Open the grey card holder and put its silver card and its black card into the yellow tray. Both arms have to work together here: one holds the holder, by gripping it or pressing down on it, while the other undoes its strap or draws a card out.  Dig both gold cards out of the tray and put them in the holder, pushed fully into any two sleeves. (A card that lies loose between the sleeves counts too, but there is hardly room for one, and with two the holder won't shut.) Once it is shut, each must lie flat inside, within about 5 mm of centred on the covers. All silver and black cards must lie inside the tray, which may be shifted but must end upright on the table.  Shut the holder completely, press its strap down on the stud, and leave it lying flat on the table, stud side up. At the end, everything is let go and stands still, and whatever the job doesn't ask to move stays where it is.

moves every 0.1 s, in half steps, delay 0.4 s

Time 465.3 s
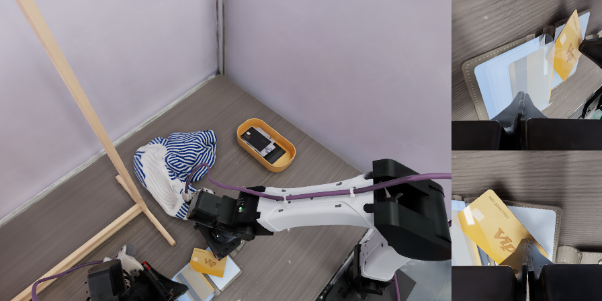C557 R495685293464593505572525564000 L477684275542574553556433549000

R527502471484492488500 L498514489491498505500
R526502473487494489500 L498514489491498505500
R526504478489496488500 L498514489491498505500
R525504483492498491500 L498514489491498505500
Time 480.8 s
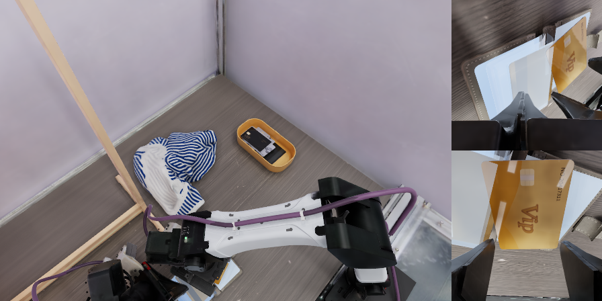C557 R498684282500600507546493589062 L477684275542574553556433549000

R500486500 L498514489491498505500
R497486499 L499514491491498505500
R496486500 L499512491491498505500
R496486500 L498514489491498505500
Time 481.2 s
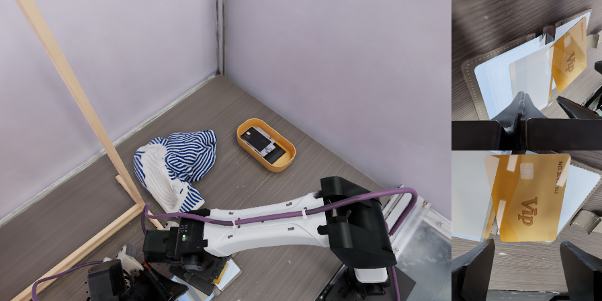C557 R498682282501600507546493589062 L477684275542574553556433549000

R496486500 L498512489491498505500
R497488499 L498514489491498505500
R497490499 L498514489491498505500
R497492499 L498514489491498505500
L498514489491498505500
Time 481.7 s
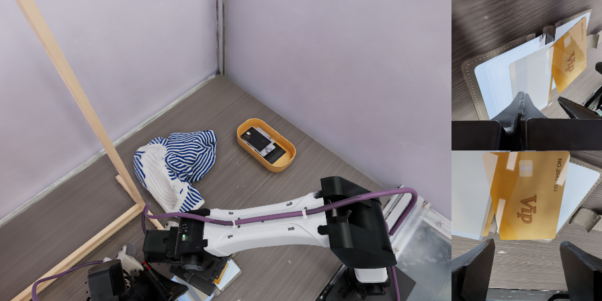C557 R498681282501600507546493589062 L477684275542574553556433549000

L499514491491498505500
L499512491493498504500
L499512491493498504500
R503500510498508508494 L498514489491498505500
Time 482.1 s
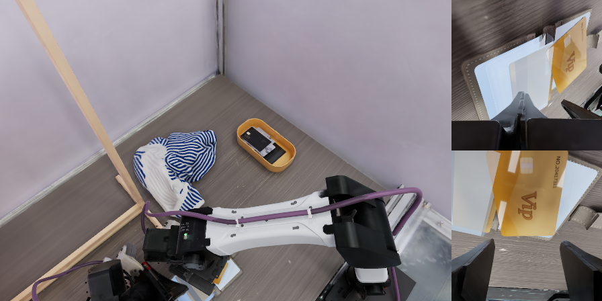C557 R497680282499600507546494589062 L477684275542574553556433549000

R507500519493516516494 L499512491491498505500
R510500525490524522489 L499512491491498505500
R511502531487530526489 L498512492493498504500
R504506530485532527489 L497512490493498504500
R502510527484532528489 L498512489491498505500
R499512526485532530489 L499514491491498505500
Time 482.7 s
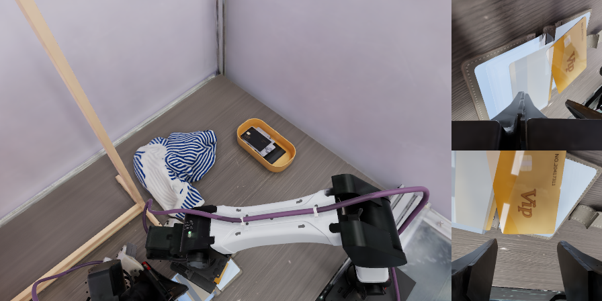C557 R498679283496600506548497588056 L477684275542574553556433549000

R498512524485532530489 L499512491491498505500
R496508525485530530489 L499512491491498505500
R493506525483530531489 L498512489493498504500
R491510517488522523489 L499512491493498504500
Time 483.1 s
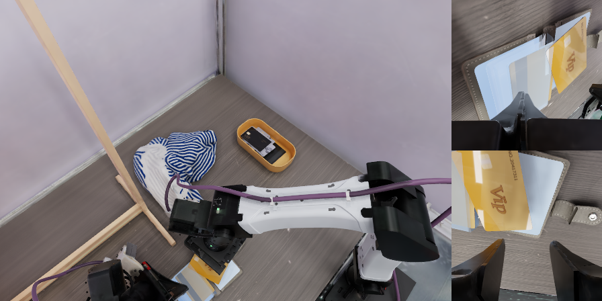C557 R502677289484599501562509578038 L477684275542574553556433549000

R491512508491514517489 L499512491491498505500
R486512499496506509489 L498514489491498505500
R489514497496504505490 L498514489491498505500
R494524497497502502492 L498512489491498505500
